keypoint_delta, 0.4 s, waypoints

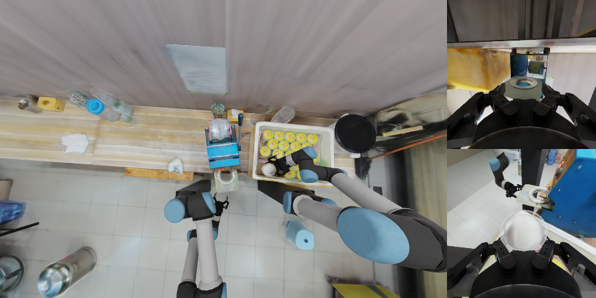R 312 979 4, -56 77 -31, -48 0 87, 72. L -25 1175 -206, 25 -5 97, -97 0 25, 85. Camera 1280, -1 99 15, 100 1 0

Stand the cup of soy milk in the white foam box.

R505544501499499503502499494 L500500500504500498496500501
